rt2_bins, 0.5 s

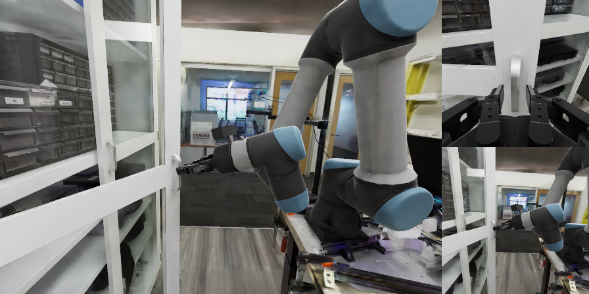R 493 102 1, 87 -33 -36, -36 -93 0, 31. Camera 383 581 166, 3 -98 -20, -100 -5 5

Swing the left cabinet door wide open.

0 119 112 130 129 138 180 163
